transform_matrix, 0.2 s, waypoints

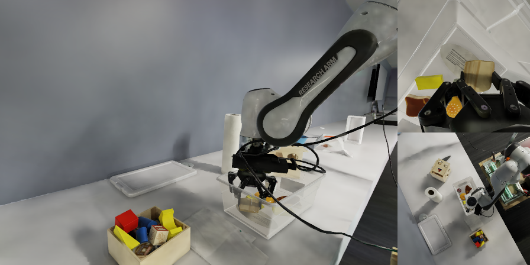R 426 105 35, 1 0 -100, 81 59 0, 58. Camera 135 594 359, 72 -67 -19, -67 -74 3
matrix: -0.592 0.806 0.007 0.426 0.806 0.592 -0.004 0.105 -0.007 0.004 -1.000 0.035; gripper: 0.058

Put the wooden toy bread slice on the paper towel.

matrix: -0.619 0.786 -0.001 0.421 0.786 0.619 0.000 0.106 0.001 0.000 -1.000 0.112; gripper: 0.017
